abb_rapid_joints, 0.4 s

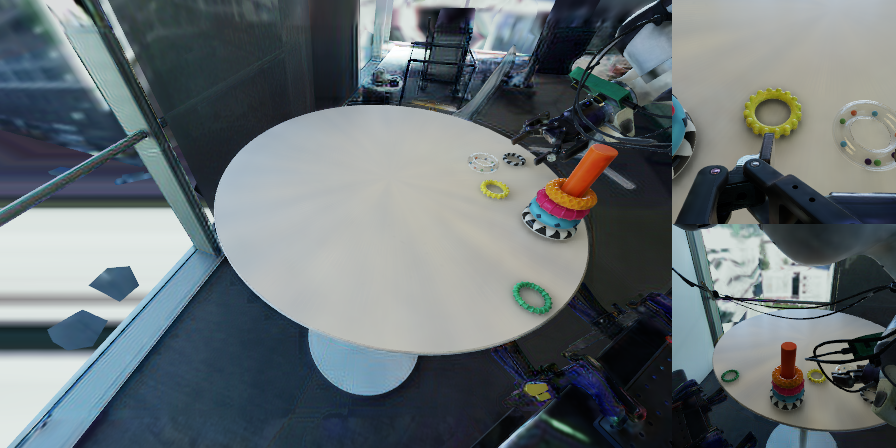R joints -27 45 -15 -93 62 97 38, 582 -227 75, 29 77 -57, 94 -33 3, 88. Camera 279 494 462, 60 -34 -72, -50 -87 0
MoveAbsJ [-27.1,44.9,-15.3,-92.6,62.1,96.8,37.7], vmax, fine, tool0;
g_MoveTo 88.0;

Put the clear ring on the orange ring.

MoveAbsJ [-27.4,55.7,-13.4,-75.9,62.9,95.2,45.6], vmax, fine, tool0;
g_MoveTo 88.4;
